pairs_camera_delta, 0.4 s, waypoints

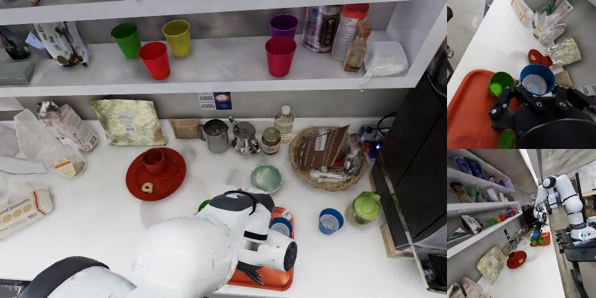R -60 230 907, -63 -4 77, 0 -100 -5, 68. Camera 1029, -11 -56 -82

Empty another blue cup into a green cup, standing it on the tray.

position x=-12 y=+16 z=+13 rotation rx=+34.2 ry=+1.2 rz=-31.7 grip=-39
